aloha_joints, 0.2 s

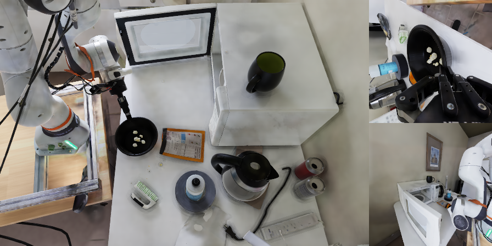R joints 11 16 27 -161 -64 119 89, 239 18 58, 14 -78 -61, -11 60 -79, 9. Camera 357 -515 960, 11 45 -89, 97 -24 0
[0.196, 0.282, 0.466, -2.807, -1.111, 2.070, 1.547, 0.10]

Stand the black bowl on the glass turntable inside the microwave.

[0.190, 0.134, 0.518, -2.848, -0.988, 2.079, 1.424, 0.00]
